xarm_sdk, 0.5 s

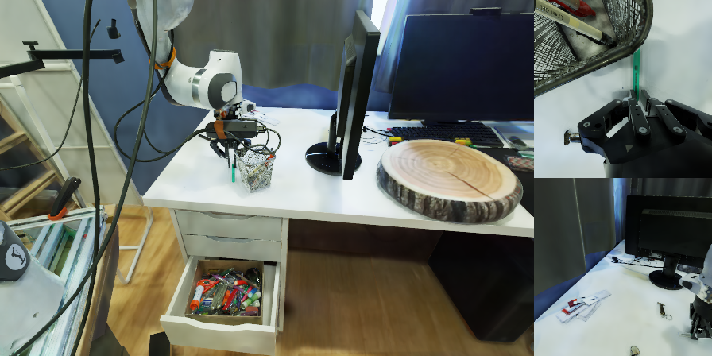R 416 442 17, -1 -1 -100, -98 22 1, 16. Camera 311 -322 500, 23 78 -58, 96 -29 0
arm.set_servo_cartesian([416.5, 442.4, 17.2, 179.3, -0.5, -102.6])
arm.set_gripper_position(151)

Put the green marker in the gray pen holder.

arm.set_servo_cartesian([422.5, 445.1, 16.4, 180.0, -0.2, -102.5])
arm.set_gripper_position(3)
